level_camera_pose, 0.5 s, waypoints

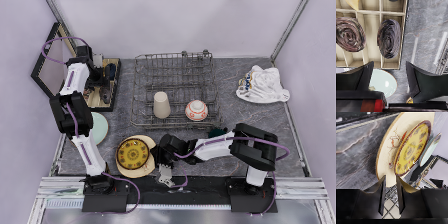R -95 911 314, -71 70 2, -70 -71 2, 22. L -362 829 624, -1 92 40, 100 0 1, 71. Camera 950, -3 87 50, 100 4 0
R476728328429570502430429502022 L410707406499592540600500501071

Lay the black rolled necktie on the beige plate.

R469732329428569503431428503022 L409722413501592540600500497062
